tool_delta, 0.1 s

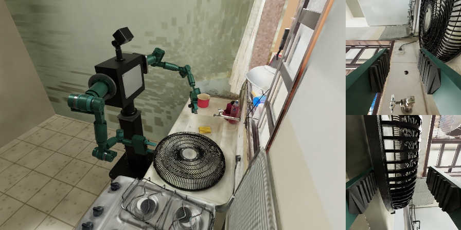R -129 909 905, 94 -6 -33, -5 -100 2, 62. L 187 769 1187, 4 -1 -100, 1 100 -1, 36. Camera 962, 0 56 83, 100 0 0

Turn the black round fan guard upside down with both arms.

R499499493498500501518 L500500500500500500501
